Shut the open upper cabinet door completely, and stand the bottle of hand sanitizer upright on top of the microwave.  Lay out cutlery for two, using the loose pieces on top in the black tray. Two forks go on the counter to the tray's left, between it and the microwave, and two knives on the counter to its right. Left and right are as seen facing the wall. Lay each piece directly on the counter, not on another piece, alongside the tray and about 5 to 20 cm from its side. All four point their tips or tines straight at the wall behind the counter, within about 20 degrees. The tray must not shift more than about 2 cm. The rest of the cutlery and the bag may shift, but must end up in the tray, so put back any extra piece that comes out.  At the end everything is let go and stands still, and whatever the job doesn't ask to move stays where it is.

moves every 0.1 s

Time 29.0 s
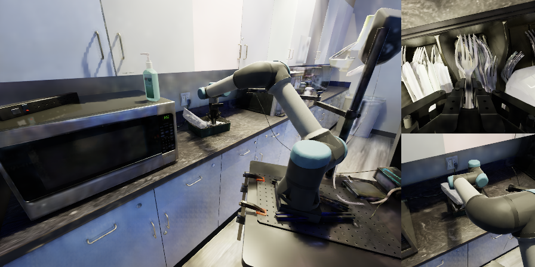C525 R526618553503600492406500465009

R500454501
R499462501
R499471501
R499480501
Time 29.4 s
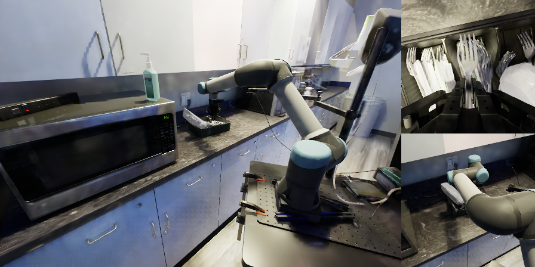C525 R526611553503600492406500465009

R499486501
R499489501
R499491501
R500493501
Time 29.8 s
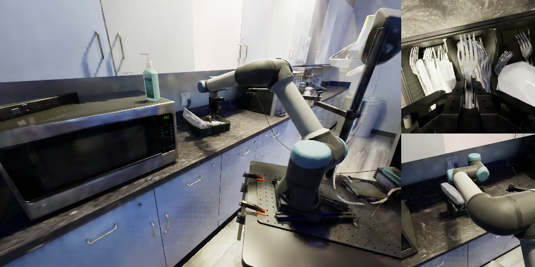C525 R526608553503600493406500465009

R500496501
hold
hold
R500502500
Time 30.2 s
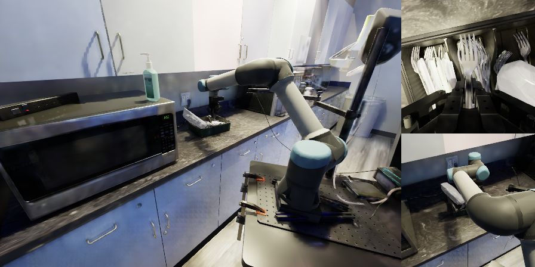C525 R525607553502600493406500465009

R500503500
R500503500
R500503500
R500503500
R500503500
R500503500
R501503500
R496501490500508499491
R490498480500516500491
R480493460500533500491
R470487444501547500491
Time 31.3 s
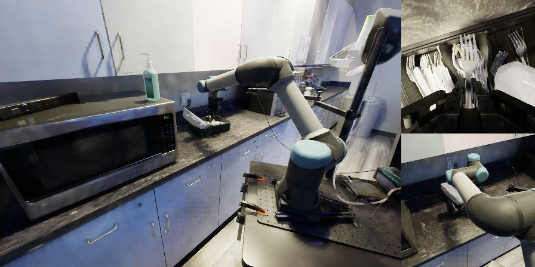C525 R524607549502600493403500477009

R462482429501561500491
R456480419501570500491
R450481417501575500491
R445482418501578499491
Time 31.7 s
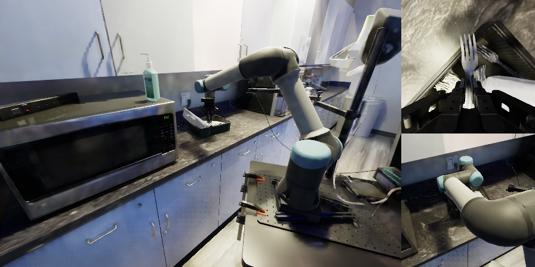C525 R514604532499600494405501530009

R435488426499580497491
R427493433497582496491
R415501444495584496491
R405507453492586496491
